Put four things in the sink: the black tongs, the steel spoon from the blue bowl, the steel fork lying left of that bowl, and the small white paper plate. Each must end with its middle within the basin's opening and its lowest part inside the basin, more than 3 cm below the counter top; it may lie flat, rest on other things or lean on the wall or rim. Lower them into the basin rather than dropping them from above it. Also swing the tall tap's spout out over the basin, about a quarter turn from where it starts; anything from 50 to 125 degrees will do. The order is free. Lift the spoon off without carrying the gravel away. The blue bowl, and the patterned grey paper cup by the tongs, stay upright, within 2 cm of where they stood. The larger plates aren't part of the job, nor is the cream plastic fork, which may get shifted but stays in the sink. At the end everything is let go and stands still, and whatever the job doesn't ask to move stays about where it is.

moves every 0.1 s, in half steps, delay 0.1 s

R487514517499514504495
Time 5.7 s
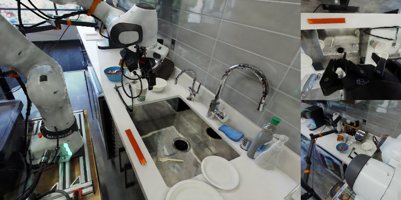C535 R502600425506598519463484591089e396493366

R473526536497528507495
R448546564494546511489
R432562586493560514493
R414574599493570514487
R407580603493576514491
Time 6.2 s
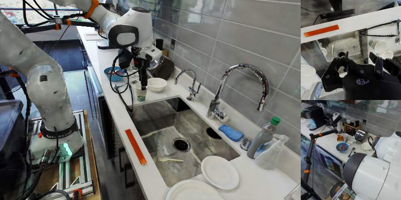C535 R492607435503599513489487599074e397492370

R401582604492580512486
R399584603492582510491
R401584602492582510487
R403584602493582507492
R412584600493584507489
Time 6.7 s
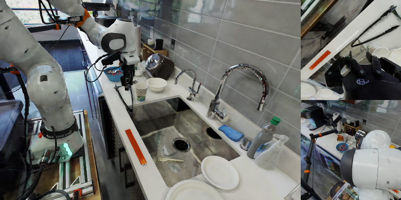C535 R472623453502600505538494592051e402492380

R423584600495584507494
R444580595495582507492
R462578594495580507500
R484570583498572509500
R499562576502564508500
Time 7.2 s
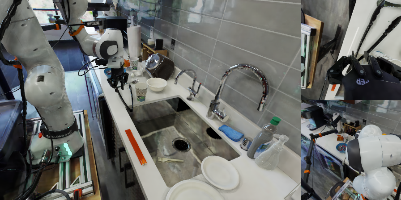C535 R460637467503600499578498563041e415492392

R505542556504544507500
R506526540504526507500
R505510525503512505500
R508500517502506502500
R509496513
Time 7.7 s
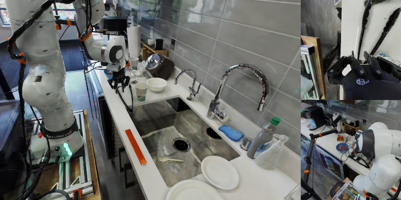C535 R459642473499600499588501548041e429494397

R508496509
R506498507
R503500505
hold
hold
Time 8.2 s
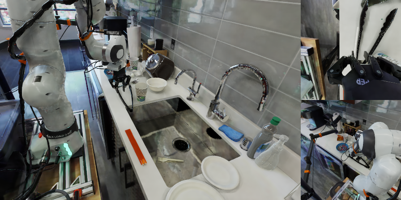C535 R460642474500600500588500547041e430495397

hold
hold
hold
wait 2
R504526501500504500500
R507554505500510500500
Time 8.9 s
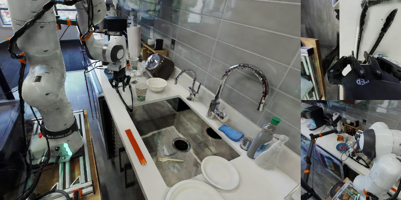C535 R460642474500600500588500547041e433496398

R507576507500512502500
R504590509501514504500
R498584511501510506500
R496574511501506506500
R496548509
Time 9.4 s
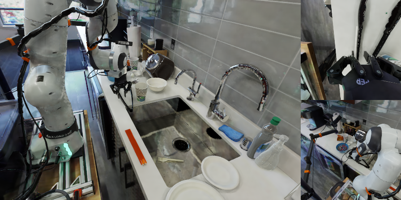C535 R462656475500600500591500541041e444501403

R498526509e510514527
R501510506
R501502504
R500500502500500498460
R500500500500500498460
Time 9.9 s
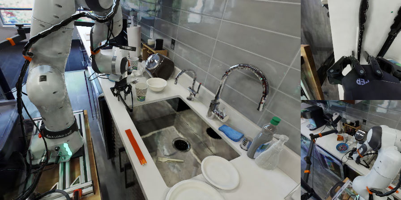C535 R462658476499600501591500542037e447503406

R498500498498502500464
R493502493498500500474
R496502493498500500484
R500500500
hold
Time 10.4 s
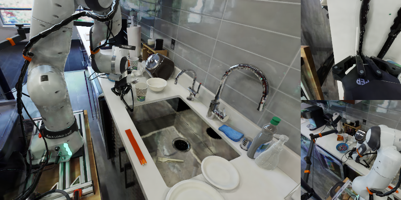C535 R461658477500600501591500541007e446503406

hold
R500500500500500500514
R500472498500500500493
R500444498500500500492
R499402484500496500486
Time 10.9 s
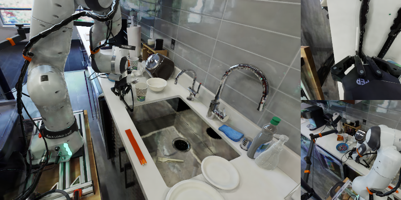C535 R461657478498600502592501540008e443501404

R501368467497492496493
R505368417494480493493
R505382374492470489493
R511432326489456488493
R518474298487448488493
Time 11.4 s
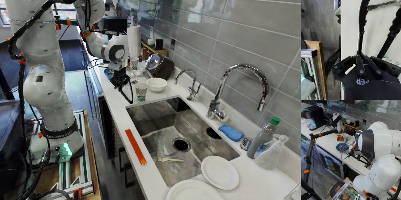C535 R459638470494600502587504550008e425494395

R538510290488446492493
R556532295489446498493
R588536321495450503493
R611536346501454504493
R639530371503460505493
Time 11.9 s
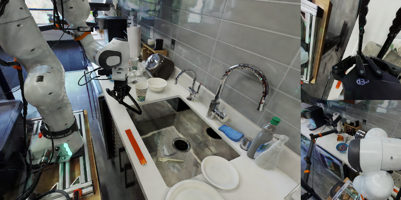C535 R470642437496600496568506574007e414491387

R655530390504464507493
R660530412504468507493
R664532432504472507493
R668538445506474507493
R670544451506476507493
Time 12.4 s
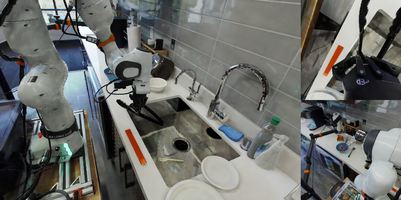C535 R500645418494600498553505585007e434494386

R673560450505476505493
R675574450505474503493
R666598452502472500493
R658620453504472497493
R635648462503474493493
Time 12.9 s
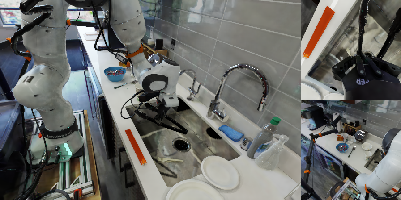C535 R526656410494600500542503591007e457504384

R618668468502476491493
R589676476501478494493e637640511
R568676484501482494493e618642519
R548650494499486494493
R535624501499488496493
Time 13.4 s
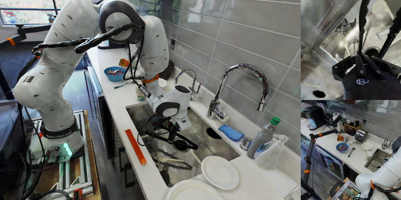C535 R540685404498600500534501594007e479524385

R527594503499490496493
R525572501499492496493
R522544498499494496493
R518524496500494498493
R514510497500494498528
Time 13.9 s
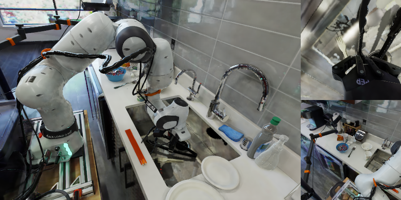C535 R542698405498600500533501595009e487536388

R512502498502494498528
R507500496500494498526
R505502497500494498516
R504502497500496500506
R504502497
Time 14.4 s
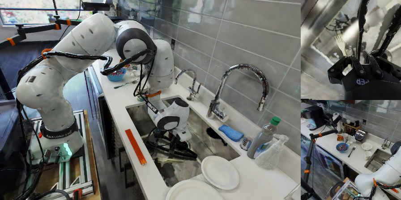C535 R543698405499600499531501595035e487537388

hold
hold
hold
hold
R499500504
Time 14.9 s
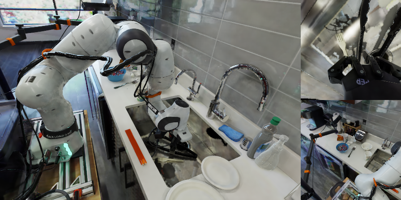C535 R544699404499600499530501595035e487537388

R497500505
R497498505
R496498503
R498498500
hold
hold
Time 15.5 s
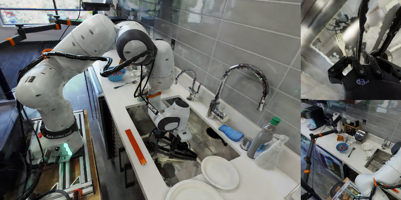C535 R544699405499600500530500595035e486536387

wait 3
R497468507
R496436511500498500500
R491390535500494500507
R480354553498490502507
R466338581499484504507
R453334598499482504500
R441348612497478505500
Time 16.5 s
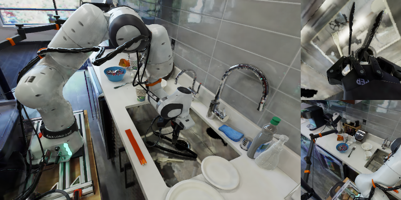C535 R545678417499600501523499597045e479525388

R435364622497478505500
R431380631497478505500
R432392635499478504500
R431402639501480506500
R431410643501480506500
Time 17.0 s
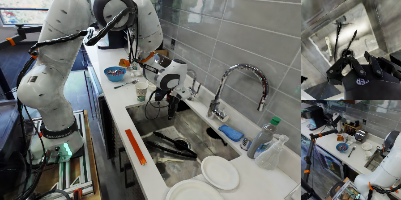C535 R534655446497600501504499600045e466512394

R432418647503480505500
R433424653503480505500
R430430655503480505500e463490548
R428436658503480505500e468496552
R424442659506480507500
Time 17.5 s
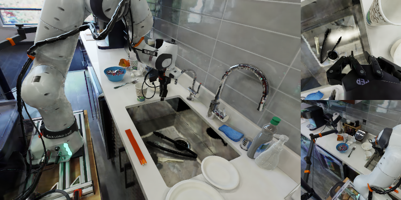C535 R523643471495600502489498599045e460509400

R421448661506480507500
R418456658507480507500
R418466658508480509500
R413476661508482509500
R409482664508482509500
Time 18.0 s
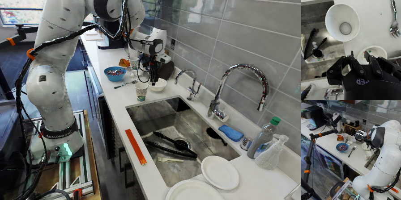C535 R508633500493600505472493596045e456510409

R405486665508484509500
R401490665508484509500
R399494662507484507500
R396496660507484507500
R394502659507484505500
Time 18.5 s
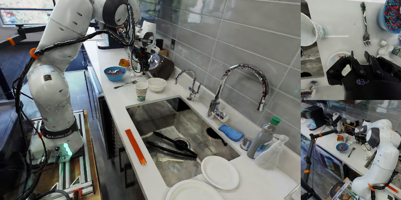C535 R489629528489599510458486590045e455517419

R391504657507484503500e478568590
R388508652507486503500e470572592
R388510648506488501500
R400512629504490501500
R415514611504492499500
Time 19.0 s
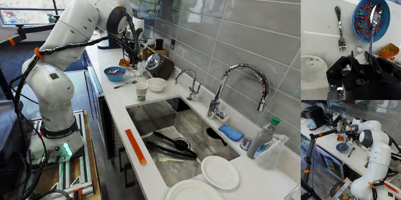C535 R466628556485598515447479582045e452526432

R450514576
R477514546
R497514523
R502510512498504498500
R500508508495504497500
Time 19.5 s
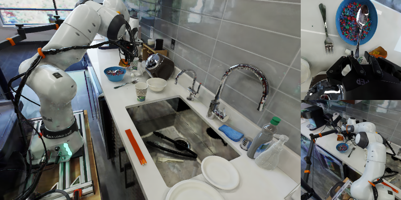C535 R462629562484597516446478581045e449532438

R493508507
R491508508
R491506508
R495504505
hold
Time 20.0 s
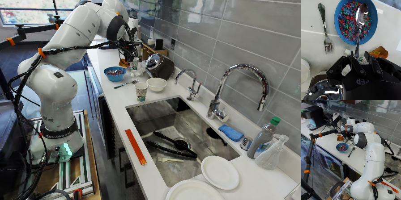C535 R461630563486598515446480582045e448533439

R504500497
R505500497
hold
hold
hold
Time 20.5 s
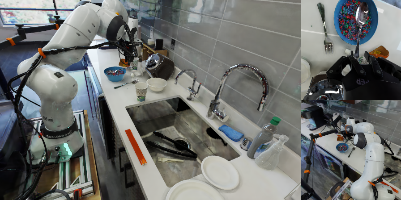C535 R461630563486598515447480582045e448534440

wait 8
R496498499
R496498499
R496522503502504502500
R500546508502508502500
R500564512502510502500
R500574518502510500500
R500568520504508499500
R501556522504506497500
